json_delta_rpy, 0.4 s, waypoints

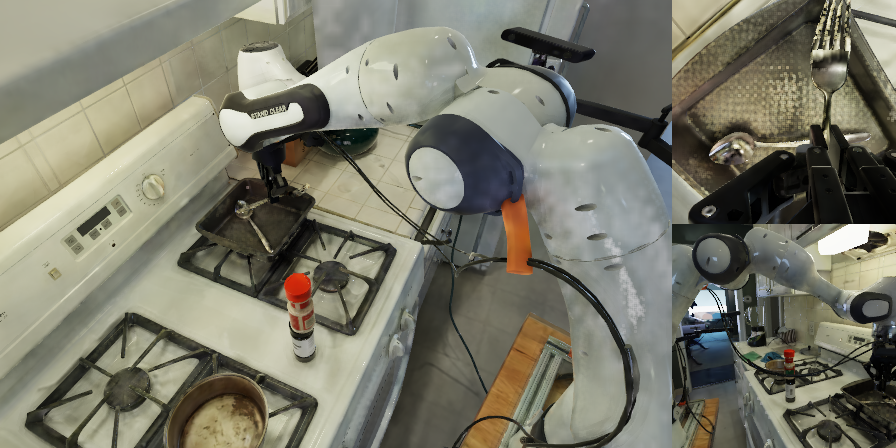R 714 -121 122, 1 3 -100, -91 42 0, 10. Camera 155 390 777, 42 -57 -71, -80 -60 0

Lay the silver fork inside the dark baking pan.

{"arm": {"position": {"x": 18.7, "y": 16.0, "z": 5.3}, "rotation": {"roll": -1.8, "pitch": 0.7, "yaw": -4.2}, "grip": 0.00}}
